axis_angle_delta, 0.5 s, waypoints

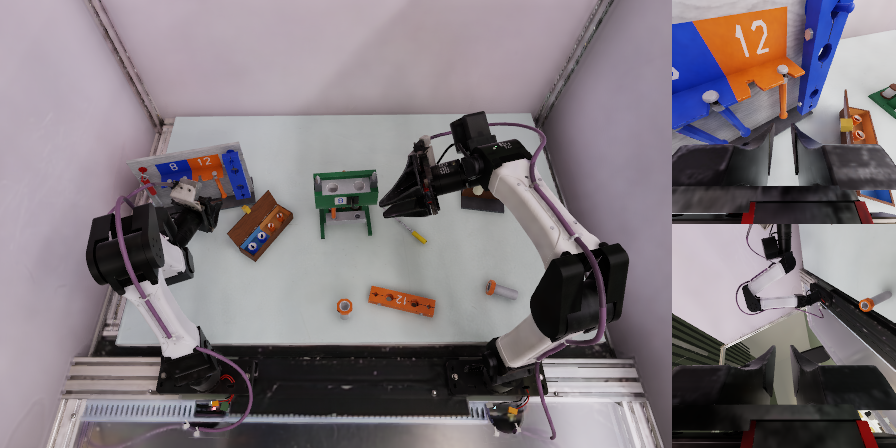R 248 -67 306, -9 95 -31, -28 -32 -91, 23. L 415 343 72, 93 -33 -14, -33 -94 0, 25. Camera -179 16 960, 51 2 -86, 1 -100 -1

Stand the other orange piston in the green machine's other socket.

right position: -0.5 -0.1 1.5; rotation: 0.82 -0.30 0.48 4.8; gripper: 2.3
left position: 0.0 0.0 0.0; rotation: -0.99 0.12 -0.08 0.1; gripper: 2.4
